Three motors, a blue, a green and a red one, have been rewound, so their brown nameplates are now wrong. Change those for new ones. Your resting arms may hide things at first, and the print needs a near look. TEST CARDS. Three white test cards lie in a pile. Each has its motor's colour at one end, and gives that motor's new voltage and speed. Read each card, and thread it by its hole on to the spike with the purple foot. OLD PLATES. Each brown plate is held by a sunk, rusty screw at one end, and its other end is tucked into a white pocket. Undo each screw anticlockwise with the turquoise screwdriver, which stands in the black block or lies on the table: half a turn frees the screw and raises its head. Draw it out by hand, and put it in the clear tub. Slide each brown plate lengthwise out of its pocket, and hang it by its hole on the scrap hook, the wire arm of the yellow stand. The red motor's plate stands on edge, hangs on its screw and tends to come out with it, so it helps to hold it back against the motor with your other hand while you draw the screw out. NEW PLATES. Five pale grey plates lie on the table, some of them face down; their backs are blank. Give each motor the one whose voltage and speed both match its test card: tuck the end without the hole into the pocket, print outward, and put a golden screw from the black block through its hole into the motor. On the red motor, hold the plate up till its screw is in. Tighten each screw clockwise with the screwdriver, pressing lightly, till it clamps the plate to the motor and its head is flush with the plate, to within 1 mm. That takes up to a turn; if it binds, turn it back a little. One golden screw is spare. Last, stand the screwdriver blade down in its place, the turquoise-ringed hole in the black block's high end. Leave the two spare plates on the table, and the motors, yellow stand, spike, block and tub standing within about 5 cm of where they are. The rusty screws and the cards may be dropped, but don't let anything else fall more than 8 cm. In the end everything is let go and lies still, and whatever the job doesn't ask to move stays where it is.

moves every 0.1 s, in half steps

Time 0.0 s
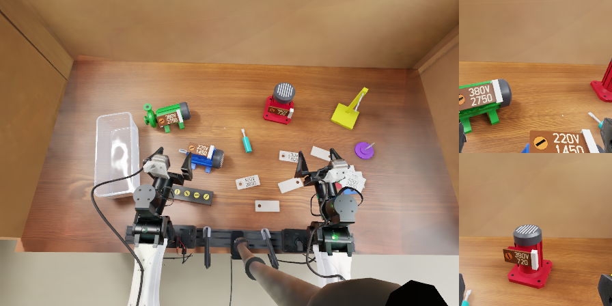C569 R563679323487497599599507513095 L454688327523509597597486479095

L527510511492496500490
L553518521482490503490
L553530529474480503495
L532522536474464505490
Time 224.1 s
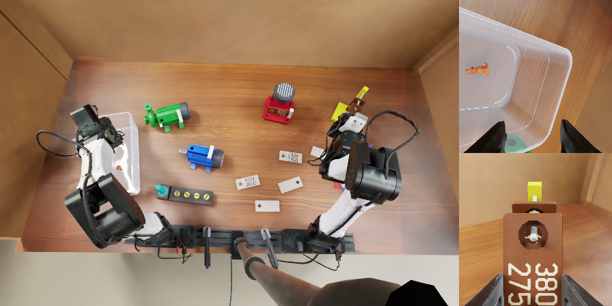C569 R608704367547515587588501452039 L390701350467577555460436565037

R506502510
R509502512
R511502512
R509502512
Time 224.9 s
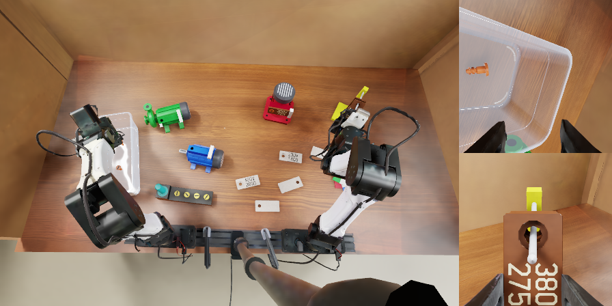C569 R610704371547514587588501452039 L390701350467577555460436565037

R504502504
hold
hold
hold
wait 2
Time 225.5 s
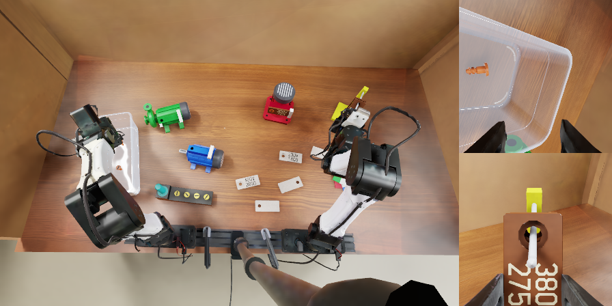C569 R611704371547514587588501452039 L390701350467577555460436565037

hold
hold
hold
hold
hold
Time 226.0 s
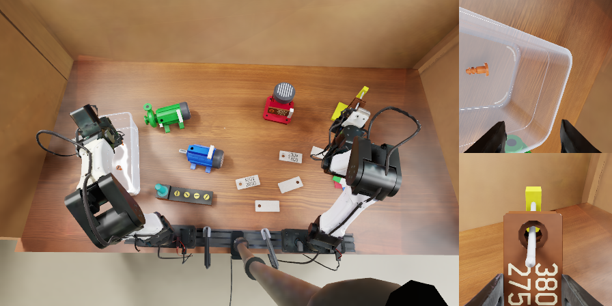C569 R611704371547514587588501452039 L390701350467577555460436565037

R500500500502500500515 L528494503502506508500
R500500500502500500515 L558488507505514516500
R500500500502500500511 L582486506507520522500
R487500481 L590484504507522524500
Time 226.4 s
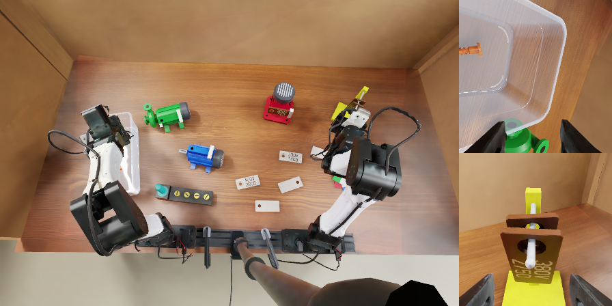C569 R611703371547513587588501452053 L399699353467572561469431565037

R476502463 L584484500505520526500
R465508444 L582488498505518526500
R459502440500500502500 L580488498505518528500
R455488444504500504500 L580488496505518528500
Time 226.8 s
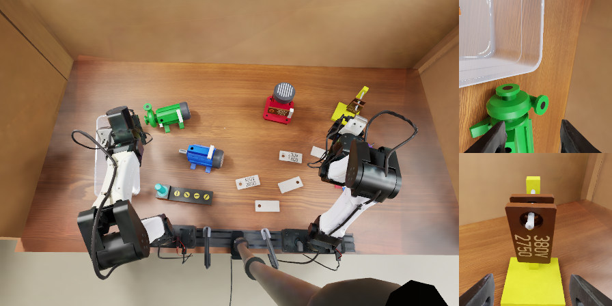C569 R607705364546514587588501453053 L414696355468564570486424564037

R455488444504500508500 L576488496505518528500
R460494458505500518500 L576488496505518530500
R461494474507498528500 L576488496505516530500
R461500484508496534500 L574488494505516530500
